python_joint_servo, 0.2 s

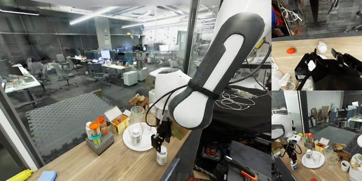R joints -3 14 8 -148 -6 162 13, 439 48 107, -1 0 -100, 7 100 0, 61. Camera 267 383 541, 64 -66 -40, -73 -68 -5
arm.servo_j([-0.049, 0.245, 0.132, -2.582, -0.108, 2.824, 0.234])
arm.gripper.move(0.061)

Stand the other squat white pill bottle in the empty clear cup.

arm.servo_j([-0.048, 0.257, 0.130, -2.573, -0.111, 2.825, 0.235])
